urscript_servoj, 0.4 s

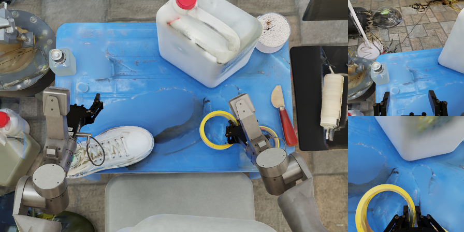R joints -21 18 -21 -94 6 31 0, 322 -145 47, 54 23 -81, 38 -92 0, 11. L joints 36 14 3 -121 -10 29 1, 365 224 215, 81 -14 -57, -15 -99 2, 70. Camera 124 19 1271, 18 -1 -98, -3 -100 0
servoj([-0.3606, 0.3172, -0.3634, -1.6349, 0.1074, 0.5431, -0.0015]) # right
rq_move(214) # right
servoj([0.6289, 0.2381, 0.0538, -2.1158, -0.1745, 0.5141, 0.0131]) # left
rq_move(0) # left

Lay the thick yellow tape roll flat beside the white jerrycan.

servoj([-0.2233, 0.2559, -0.4498, -1.5470, 0.0653, 0.5909, 0.0153]) # right
rq_move(255) # right
